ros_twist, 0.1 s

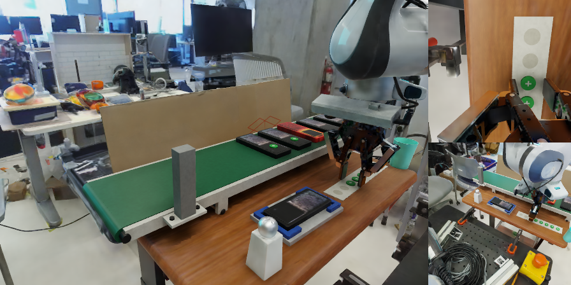R 497 -120 17, -2 -1 -100, 99 10 -2, 35. Camera 251 422 295, 75 -55 -37, -59 -81 2

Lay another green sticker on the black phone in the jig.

twist: {linear: {x: 0.002, y: 0.002, z: -0.004}, angular: {x: 0.00, y: 0.00, z: 0.00}}
gripper: {position: 0.034}
